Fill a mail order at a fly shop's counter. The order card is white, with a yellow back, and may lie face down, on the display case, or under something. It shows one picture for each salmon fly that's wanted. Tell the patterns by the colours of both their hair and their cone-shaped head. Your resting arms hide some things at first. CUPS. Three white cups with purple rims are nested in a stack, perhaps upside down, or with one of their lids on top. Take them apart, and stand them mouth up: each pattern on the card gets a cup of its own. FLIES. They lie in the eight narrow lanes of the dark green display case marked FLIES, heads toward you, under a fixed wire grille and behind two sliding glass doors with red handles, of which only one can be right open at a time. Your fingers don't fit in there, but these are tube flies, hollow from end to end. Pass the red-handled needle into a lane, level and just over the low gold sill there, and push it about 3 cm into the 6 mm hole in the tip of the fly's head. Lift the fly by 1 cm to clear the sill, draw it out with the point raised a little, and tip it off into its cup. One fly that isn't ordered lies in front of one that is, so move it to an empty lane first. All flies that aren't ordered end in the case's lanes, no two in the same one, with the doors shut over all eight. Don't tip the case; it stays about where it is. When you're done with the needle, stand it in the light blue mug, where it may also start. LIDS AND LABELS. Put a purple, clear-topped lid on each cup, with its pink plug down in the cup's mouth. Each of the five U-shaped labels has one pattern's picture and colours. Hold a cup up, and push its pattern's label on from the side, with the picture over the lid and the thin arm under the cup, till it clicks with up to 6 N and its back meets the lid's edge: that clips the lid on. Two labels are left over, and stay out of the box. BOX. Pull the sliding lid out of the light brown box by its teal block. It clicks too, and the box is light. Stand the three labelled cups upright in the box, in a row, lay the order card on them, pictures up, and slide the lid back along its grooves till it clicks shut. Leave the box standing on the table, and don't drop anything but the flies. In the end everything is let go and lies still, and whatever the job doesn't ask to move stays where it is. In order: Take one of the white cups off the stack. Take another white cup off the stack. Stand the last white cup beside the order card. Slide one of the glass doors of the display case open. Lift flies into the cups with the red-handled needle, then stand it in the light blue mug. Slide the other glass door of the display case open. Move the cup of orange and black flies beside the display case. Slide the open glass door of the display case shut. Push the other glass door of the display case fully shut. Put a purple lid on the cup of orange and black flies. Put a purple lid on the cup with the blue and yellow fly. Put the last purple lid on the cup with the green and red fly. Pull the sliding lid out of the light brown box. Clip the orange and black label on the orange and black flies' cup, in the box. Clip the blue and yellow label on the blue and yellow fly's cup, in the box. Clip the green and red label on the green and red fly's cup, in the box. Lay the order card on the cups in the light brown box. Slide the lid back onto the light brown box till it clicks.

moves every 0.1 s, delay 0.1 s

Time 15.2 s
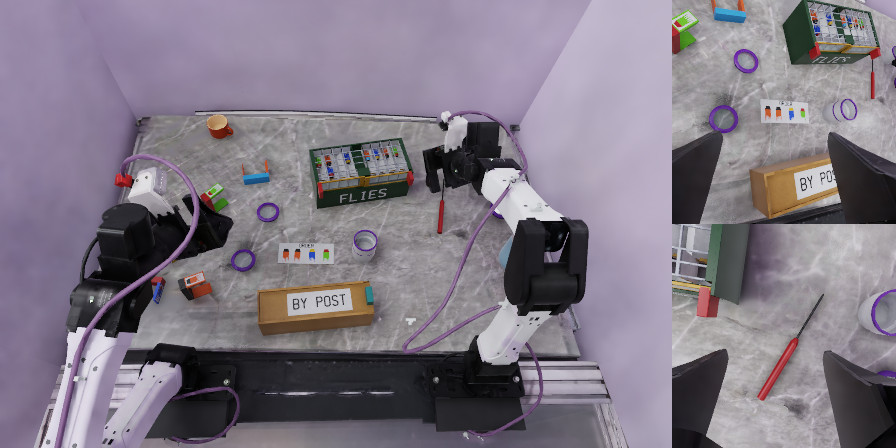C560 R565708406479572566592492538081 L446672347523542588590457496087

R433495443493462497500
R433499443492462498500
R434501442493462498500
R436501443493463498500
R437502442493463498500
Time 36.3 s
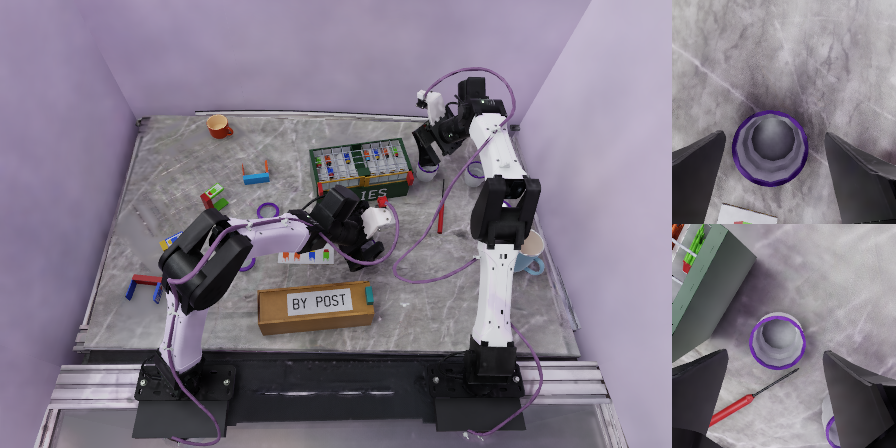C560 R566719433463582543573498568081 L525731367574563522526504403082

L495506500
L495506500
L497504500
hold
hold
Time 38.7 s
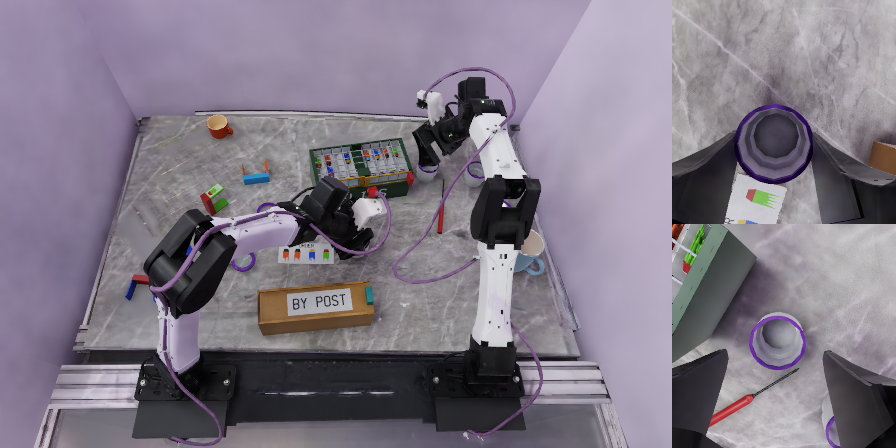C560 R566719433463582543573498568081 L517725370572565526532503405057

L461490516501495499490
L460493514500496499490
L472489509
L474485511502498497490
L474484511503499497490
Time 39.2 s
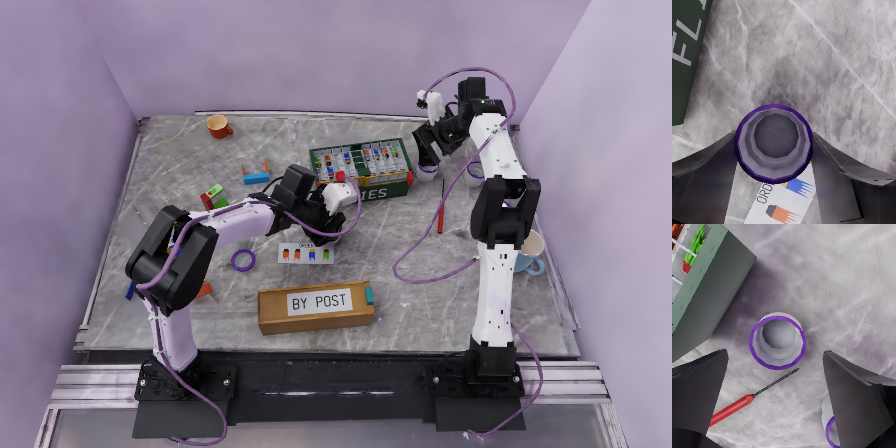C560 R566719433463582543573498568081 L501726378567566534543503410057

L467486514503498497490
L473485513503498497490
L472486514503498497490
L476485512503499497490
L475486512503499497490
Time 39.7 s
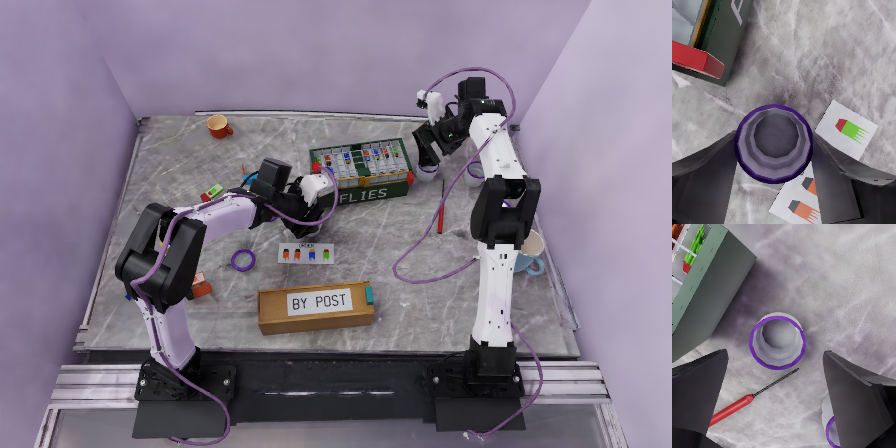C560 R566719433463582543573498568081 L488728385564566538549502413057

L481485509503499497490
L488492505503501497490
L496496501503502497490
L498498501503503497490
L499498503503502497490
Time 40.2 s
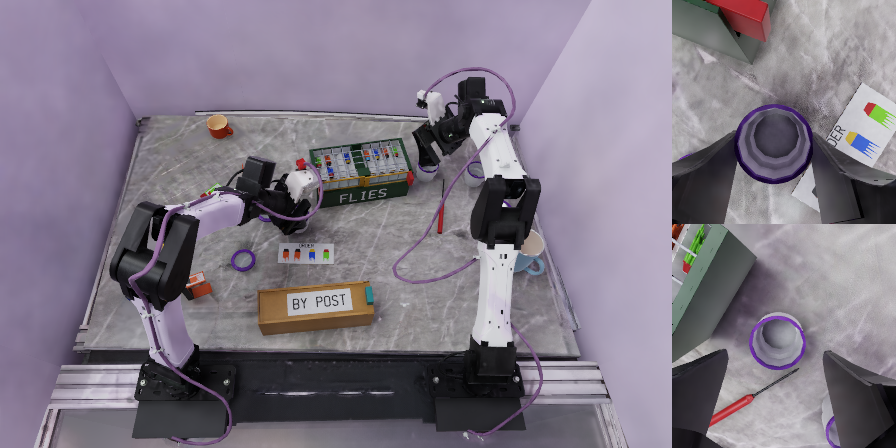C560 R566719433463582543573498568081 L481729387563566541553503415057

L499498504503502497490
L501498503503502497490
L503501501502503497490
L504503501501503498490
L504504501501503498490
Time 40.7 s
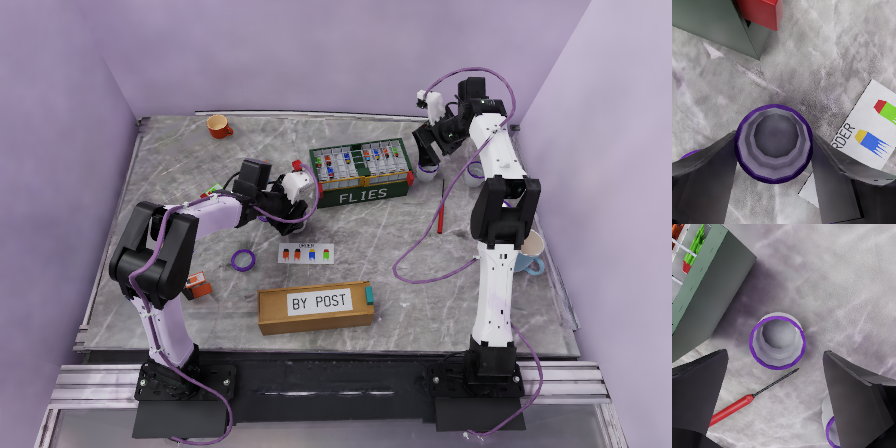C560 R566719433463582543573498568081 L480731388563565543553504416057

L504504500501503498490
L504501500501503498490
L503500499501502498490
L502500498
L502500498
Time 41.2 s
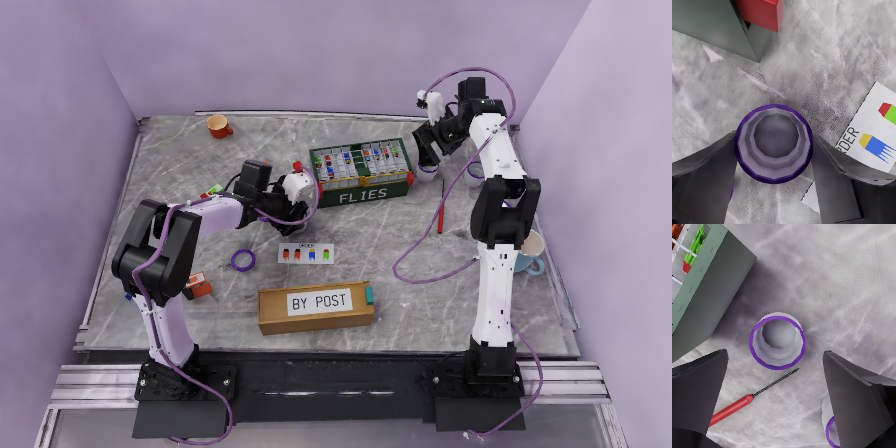C560 R566719433463582543573498568081 L480732389564564543553504415057

L502500498
L501500497
L501500497
L501501497
L501500498
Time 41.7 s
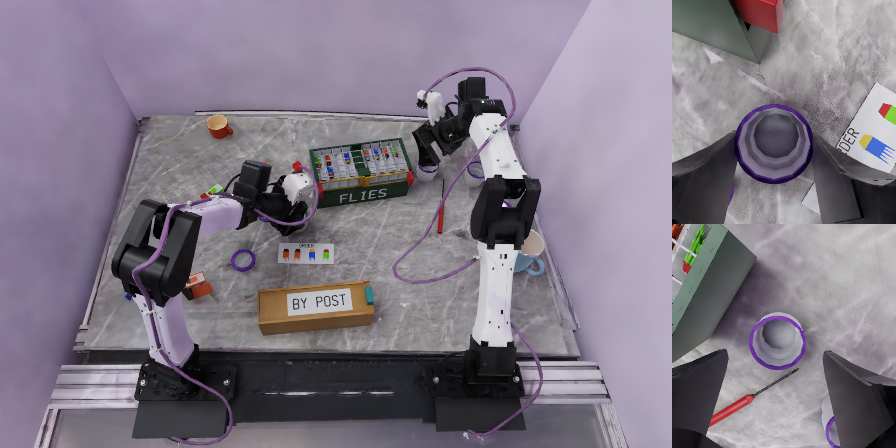C560 R566719433463582543573498568081 L481732389565563543553504415057

L501500498
hold
hold
L500500499499501500526
L500500499499500500526
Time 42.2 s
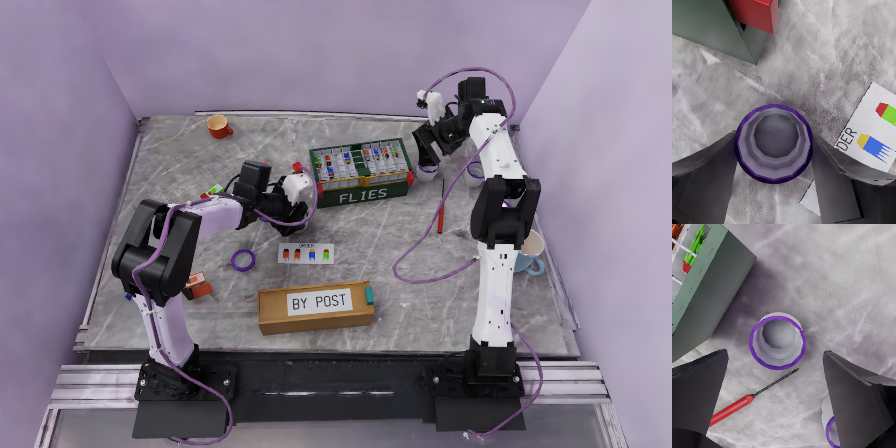C560 R566719433463582543573498568081 L481732389565563542552504415057

L500500499499500500525
hold
hold
hold
L500499502
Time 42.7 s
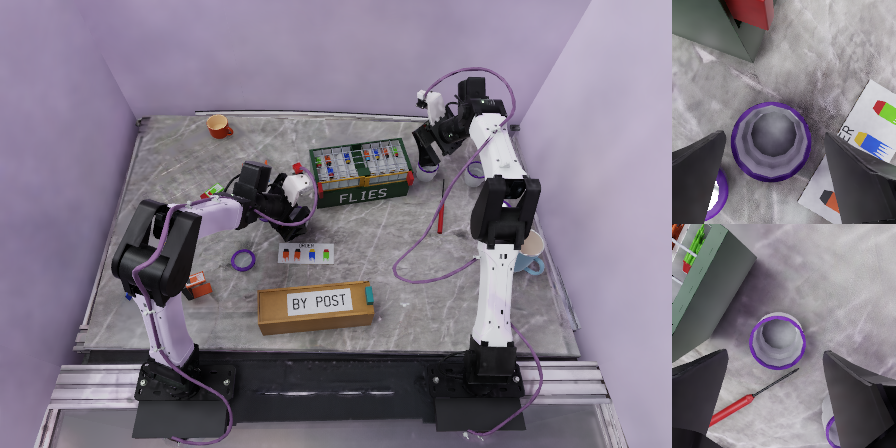C560 R566719433463582543573498568081 L481732388566563541551503414082

L500499502
L500499502
L500499502
L500498502
L500498502
L500499502
L500498502
L500498502
L501498502
L501498502
L501498502
L501498502
L501498502
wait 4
R495481514508502501460 L500491500
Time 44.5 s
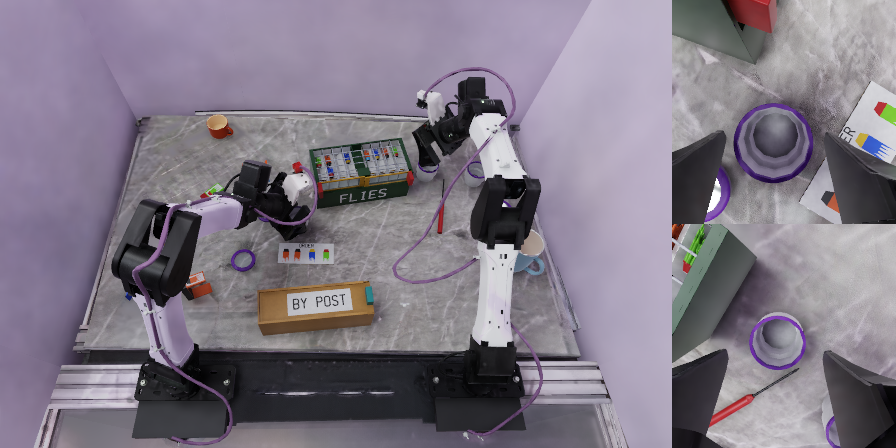C560 R566719433463582543573498568081 L481732388566563542551503414082

R492461528516504502460 L500482500
R489446537521507503460 L499466498498498498500
R489436542525510504460 L498452496496495496500
R487443530520513504461 L497446491489486487500
R487452517514516504477 L495446487483478478500
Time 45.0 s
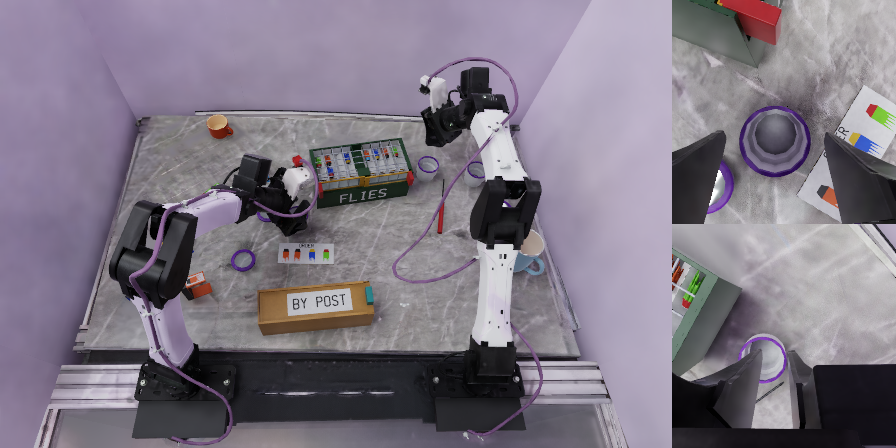C560 R564709442463574557578491562000 L481724389565563542554499416082

R487460502508521504500 L494456482476472472500
R487467491504525504500 L494466478471469468500
R488477480500529504500 L496474475468468466500
R489484473499531505500 L498473476468467465500
R494491469500529504500 L499473480470467464500
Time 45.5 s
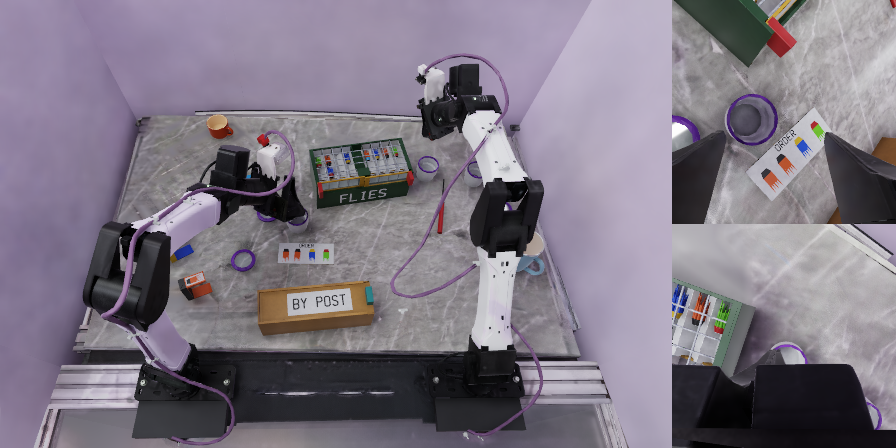C560 R558704436475574562591496542000 L478712383567556549574457449082

R499495467502526504500 L499473483472466464500
R503497471506520502500 L498479484473466464500
R505498474509516502500 L497484486472466464500
R505498479510512501500 L496489488473465465500
R504497482511510500500 L495492490473464466500
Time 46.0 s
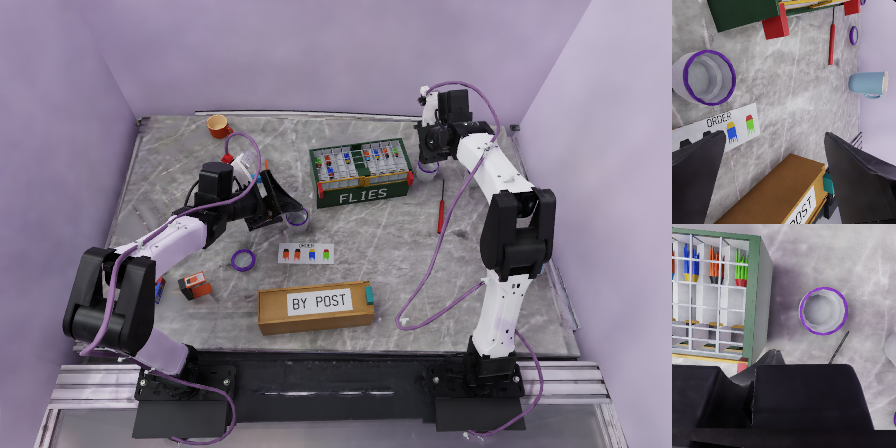C560 R558710420485577562597501523000 L478707376565550557561420500082

R503494488511508500500 L494494491474463466500
R502494490510507500500 L493495492474462466500
R501490498509506500500 L493494494477465469500
R501489503508505499500 L494494495480468472500
R501488506508504499500 L496492499488477480500
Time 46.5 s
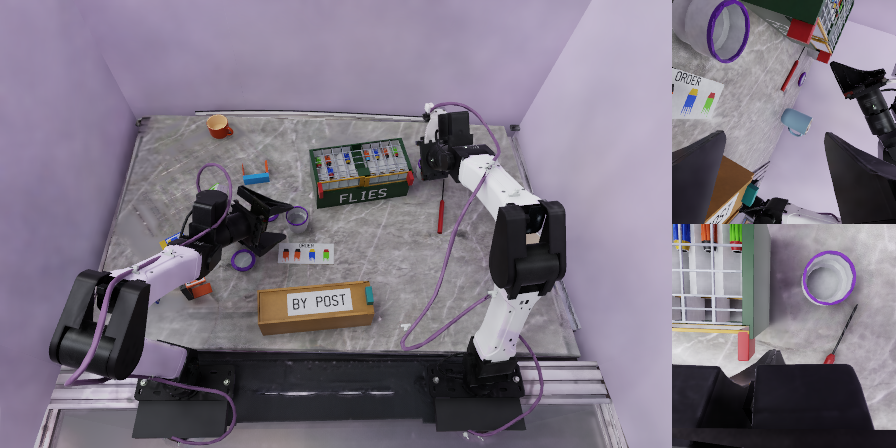C560 R559712415488575565598501517000 L477708371557550565521414547082

R501489504507503499500 L496494501494484488500
R501490503506502499500 L496495502498491493500
R501491502505502499500 L496497500501494497500
R501491502505502499500 L497498498502496498500
R500492502504502499500 L497499498502497499500
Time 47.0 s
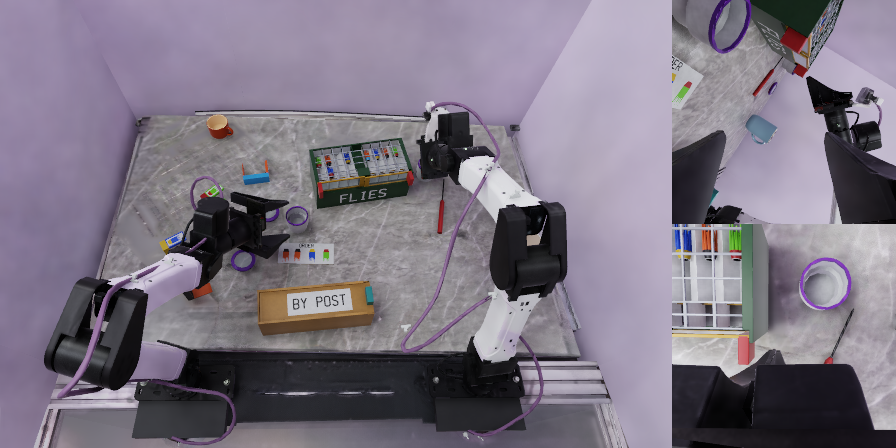C560 R559710415489573568599500516000 L476706372554549568506416555082

R501497501 L498499498
L500498499
R501503500
R501503499
R500503499
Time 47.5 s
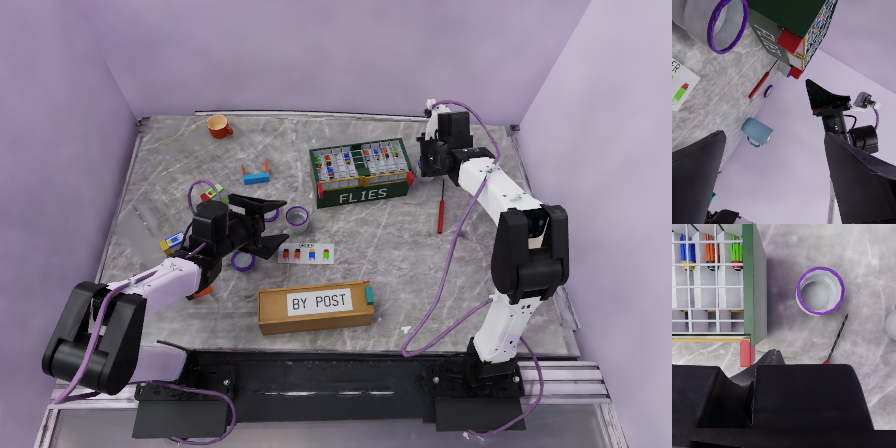C560 R559708416491570570599499514000 L476706371553547571504415553082

R500503499
R500503499
R500503499
R500503499
R500503499
R500503499
R500503499
R500503499
R500503499
R500503499
R500502499
R500502499
R500502499
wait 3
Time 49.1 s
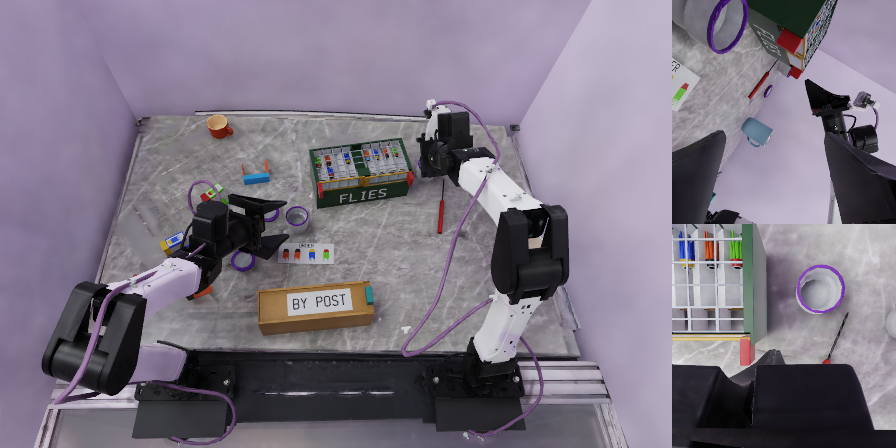C560 R559708416491571570599499514000 L476706371553547571504415553082

R499509500
R498516500
R497521500
R497517502
R496513504
R495508506503499501500
R495507506503499501500
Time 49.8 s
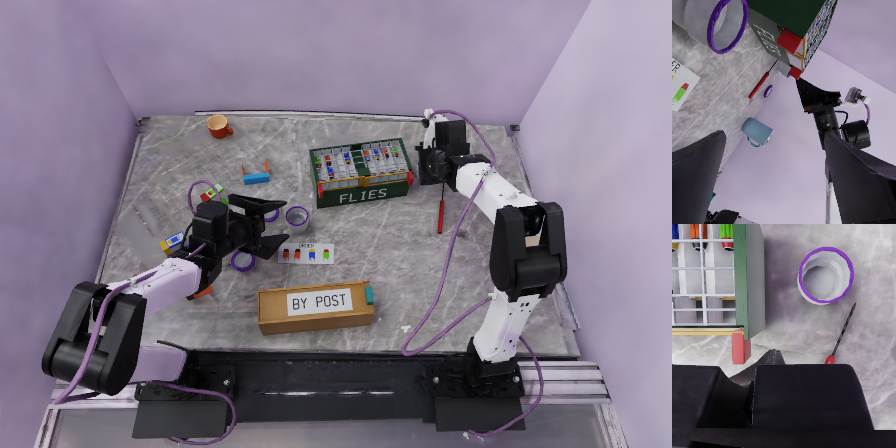C560 R559715414491573568599499514000 L476706371553547571504415553082

R495509505
R495510504
R494510504
R494508504
R495504505
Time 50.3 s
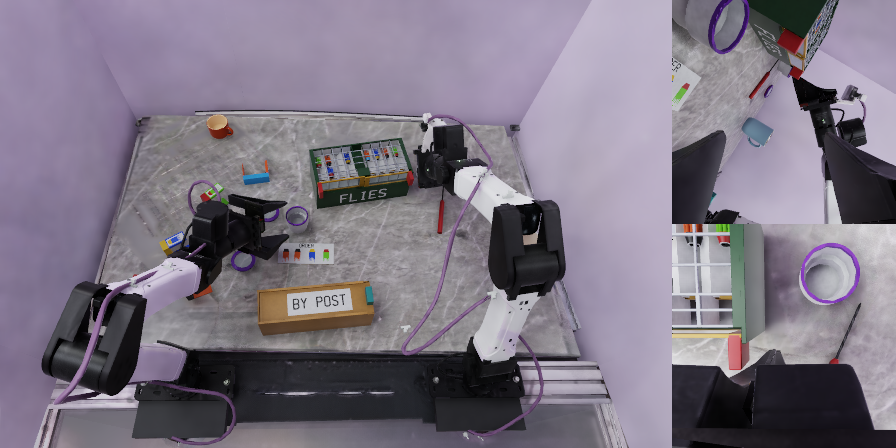C560 R558719414491573568599499515000 L476706371553547571504416553082

R496502504
R496500504
R496501504
R496501504
R496501504
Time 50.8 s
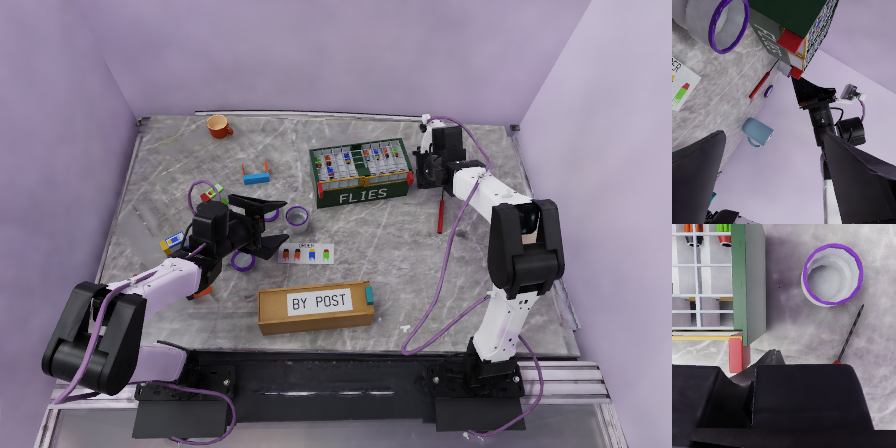C560 R558719415490572568599499515000 L476706371553547571504416553082

R497501503
R498501502
hold
hold
R492500498
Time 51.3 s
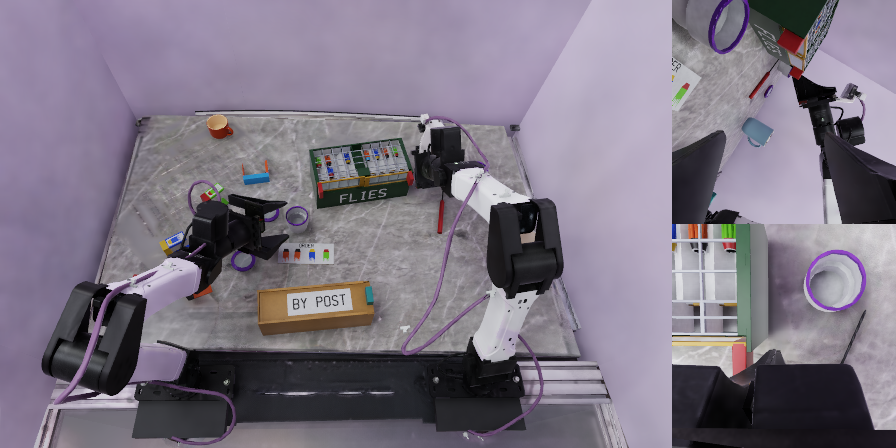C560 R557719415490571569599499515000 L476706371553547571504416553082

R485500496
R476500494
R473499494
R472499494
R472499494
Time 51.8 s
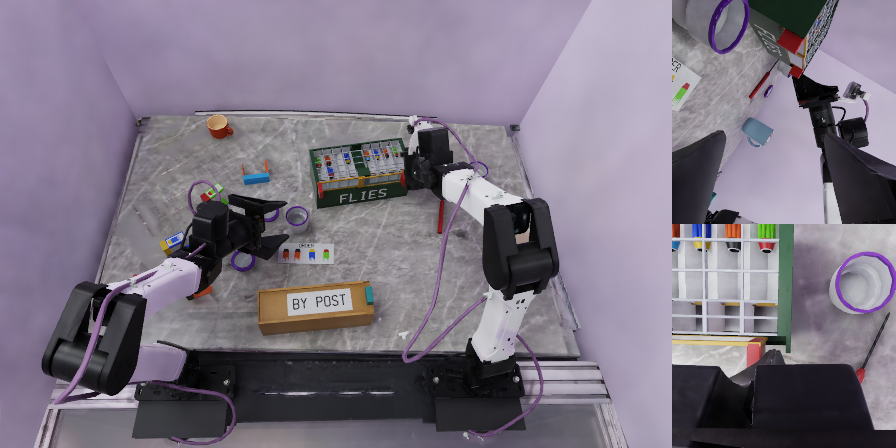C560 R549719414488571569599500517000 L476706371553547571504416553082

R472499495500503499500
R472498495500503499500
R473496497501504499500
R476494499501504500500
R481491502501504500500
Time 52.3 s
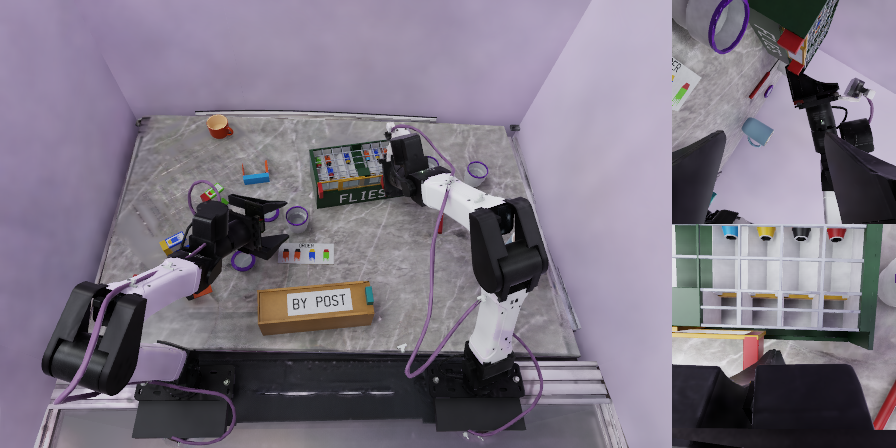C560 R537721410488572568598499518000 L476706371553547571504416553082

R485489503502503500500
R489489504501503500500
R490490503
R490490503
R493490503
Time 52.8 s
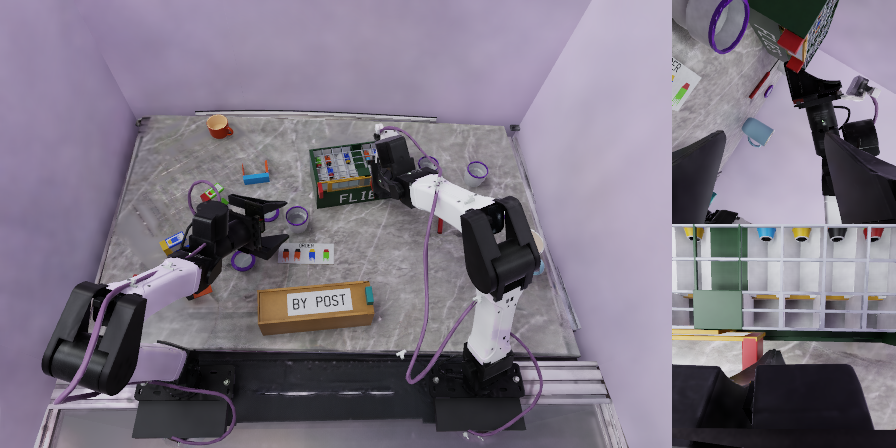C560 R531721409489572569599500516000 L476706371553547571504416553082

R494490503
R494490503
R492490503
R493490503
R496490503
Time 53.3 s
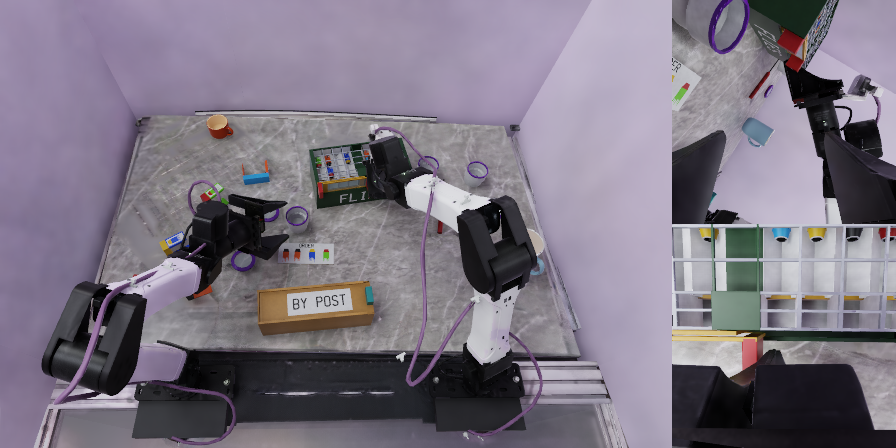C560 R529721409490572569599499515000 L476706371553547571504416553082

R496490504
R496490504
R496490504
R496490504
R496491503
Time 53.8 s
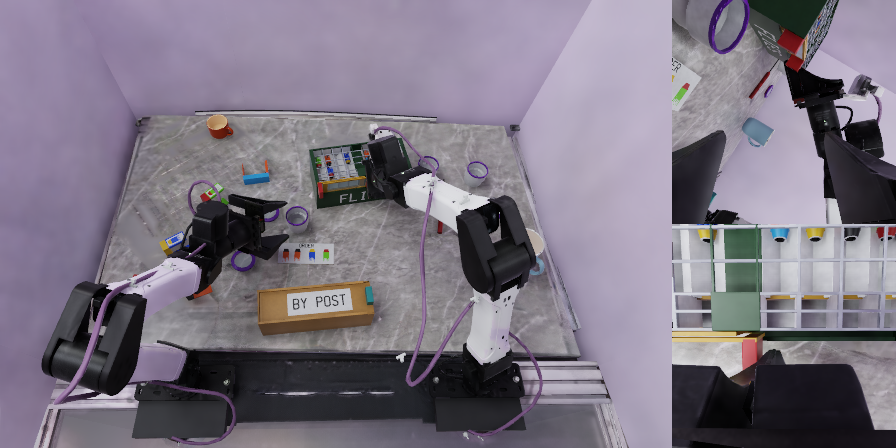C560 R528721409491572568599499514000 L476706371553547571504416553082

R496493502
R497496501
R497497500
R497498500
R497498500
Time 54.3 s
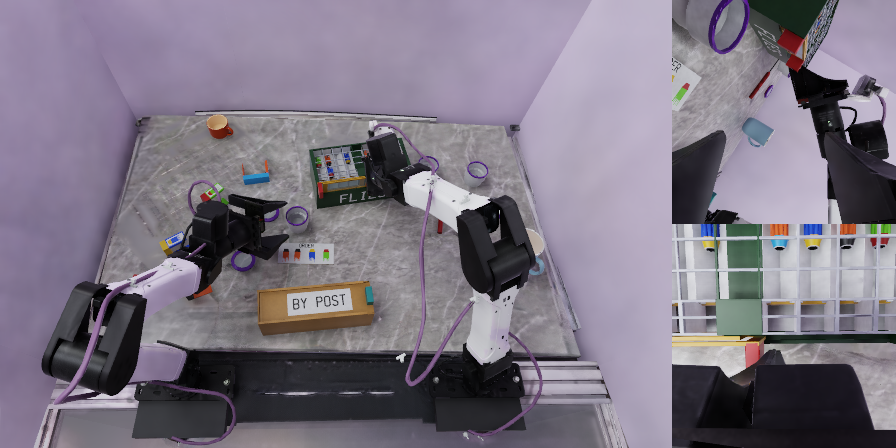C560 R528719410492572569599498514000 L476706371553547571504416553082

R497498500
R498498500
R498499500
R498499500
R498499500
R498499500
R498499500
R498499500
R498499500
R498499500
R498499500
R498499500
R498499500
R498499500
R505498498
R511497496
R513490489
R515483481
R516473476500500500539
R519468476500501498539
R519470480498502497534
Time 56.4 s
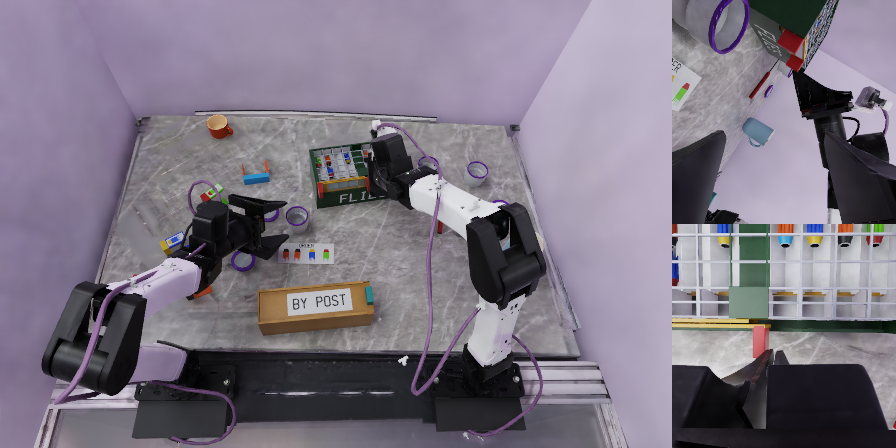C560 R529713406489569571599500515020 L476706371553547571504416553082

R512473484496501498500
R518478488494503496500
R521477493494505495500
R524473494496505495500
R527472493497506495500
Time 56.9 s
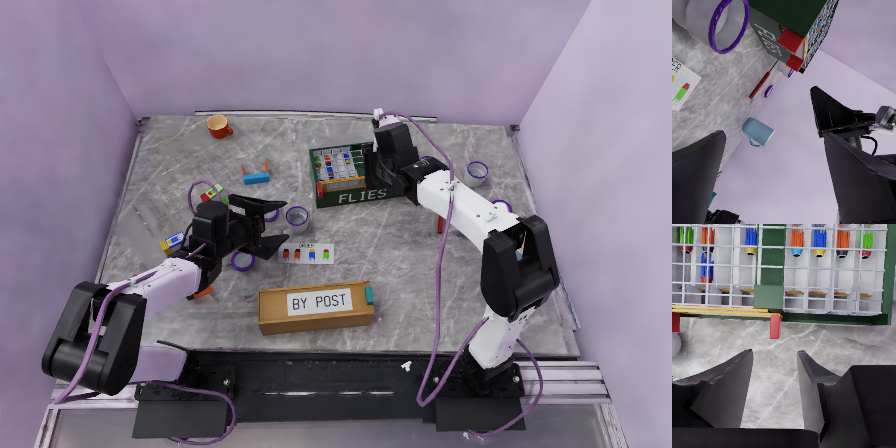C560 R527701403485568572598502519039 L476706371553547571504416553082

R533472492499508495500
R539473492501509495500
R546478493504512495500
R552482494506514495500
R559492494508516494500
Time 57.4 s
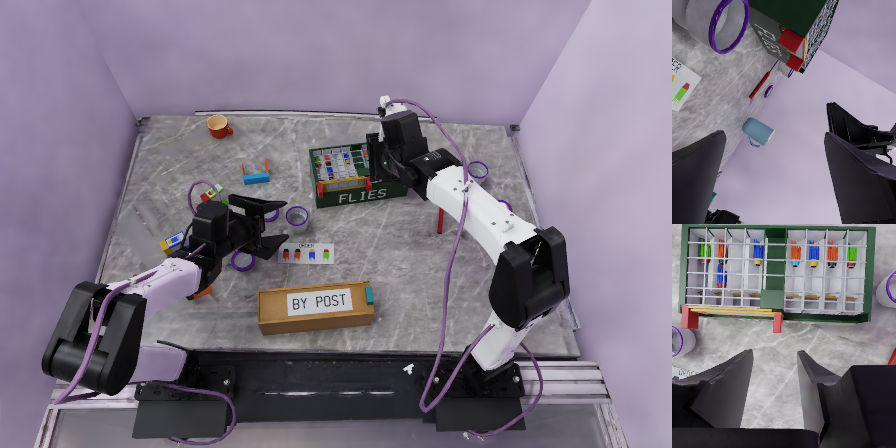C560 R529688401484564575598504518039 L476706371553547571504416553082

R563502496508517494500
R562506498510518494500
R560504500511518494500
R559502501513518494500
R559499502513518495500
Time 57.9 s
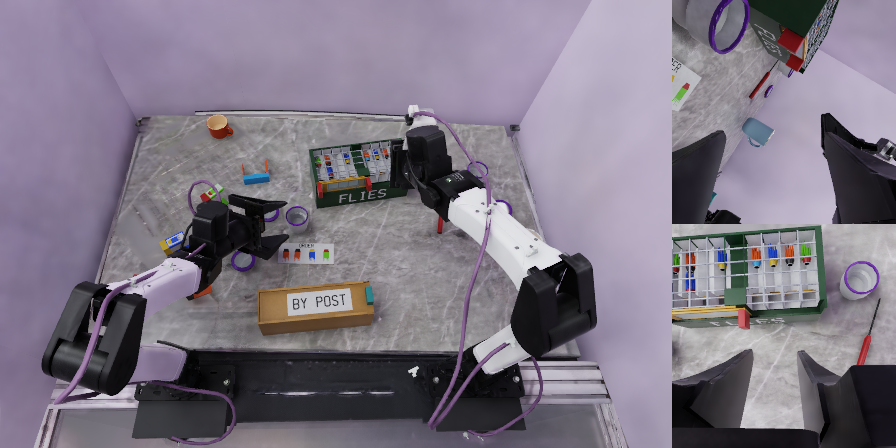C560 R541689398492556582600503507039 L476706371553547571504416553082

R559499502514518495500
R560499501513518494500
R559502500513517494500
R558504499513517494500
R557508498513517494500
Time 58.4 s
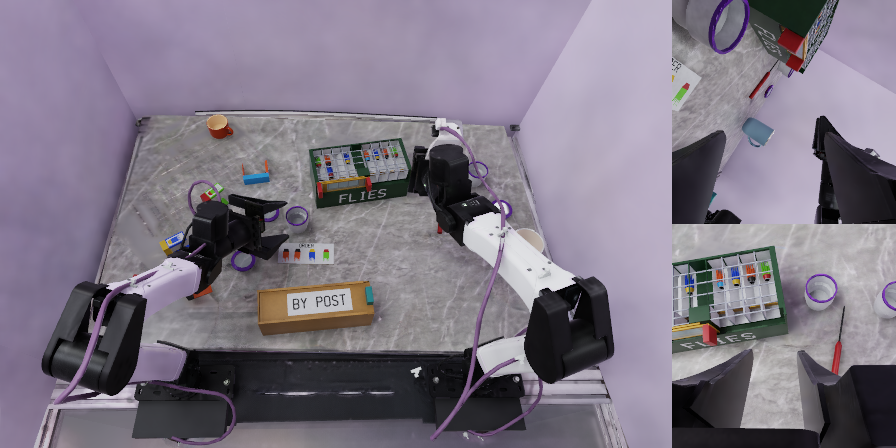C560 R554688397502542591600503496039 L476706371553547571504416553082

R556511498512517495500
R552515498511517495500
R550517498510516495500
R544521498508515495500
R541525498507514495500
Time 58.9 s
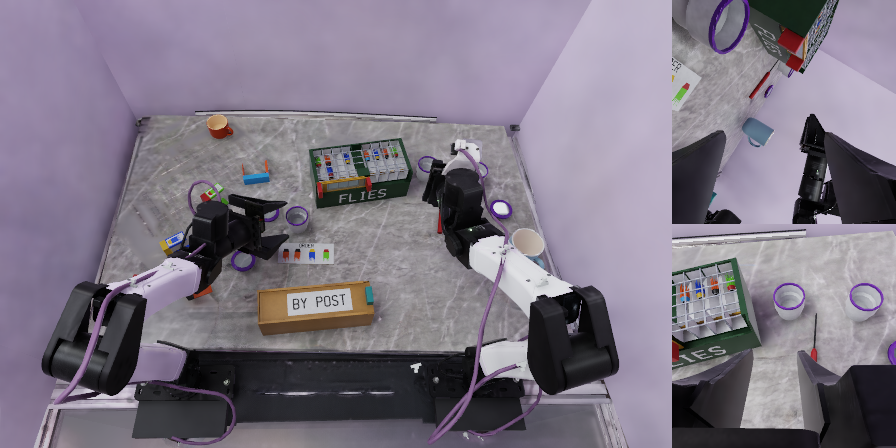C560 R565694396512529595599505486039 L476706371553547571504416553082

R537529499505512496500
R534536499502511495500
R531538498500511495500
R527537498500510496500
R526536498499510496500
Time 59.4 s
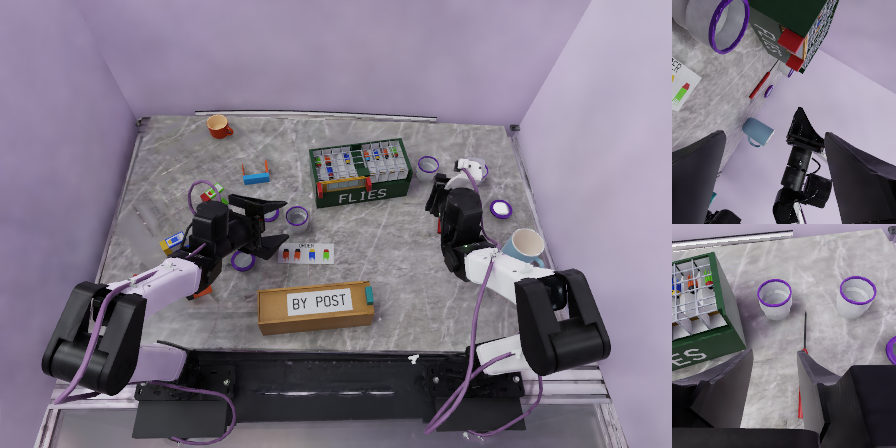C560 R568703396515523596599505484039 L476706371553547571504416553082

R526537497499509496500
R526537496499509496500
R526535495499509496500
R526528495498509496500
R526523496499509496500
